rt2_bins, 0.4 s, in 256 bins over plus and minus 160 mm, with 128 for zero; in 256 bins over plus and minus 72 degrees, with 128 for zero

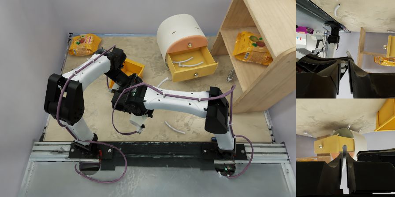R 212 15 180, 53 -22 -82, 44 90 4, 7. L 222 57 178, -30 -68 -67, 94 -31 -11, 18. Camera -168 31 879, 46 1 -89, 1 -100 -1

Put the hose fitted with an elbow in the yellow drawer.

0 125 130 122 126 107 130 255 128 119 129 129 130 129 255
